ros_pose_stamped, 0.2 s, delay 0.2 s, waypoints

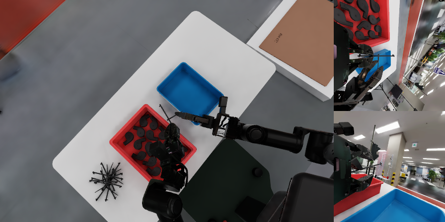R 517 -54 190, 89 45 2, 10 -16 -98, 56. L 496 -4 176, 57 -62 -54, -43 -79 44, 5. Camera 401 112 1098, 16 -16 -97, -75 -66 -2
right_pose: {position: {x: 0.5173, y: -0.0542, z: 0.1895}, orientation: {x: -0.626, y: 0.310, z: -0.432, w: 0.570}}
right_gripper: {position: 0.0556}
left_pose: {position: {x: 0.4960, y: -0.0043, z: 0.1758}, orientation: {x: 0.870, y: -0.119, z: 0.369, w: 0.304}}
left_gripper: {position: 0.0047}

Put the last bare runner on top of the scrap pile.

right_pose: {position: {x: 0.4866, y: -0.0732, z: 0.1883}, orientation: {x: -0.628, y: 0.310, z: -0.429, w: 0.571}}
left_pose: {position: {x: 0.4995, y: 0.0057, z: 0.1751}, orientation: {x: 0.873, y: -0.111, z: 0.366, w: 0.303}}
left_gripper: {position: 0.0000}
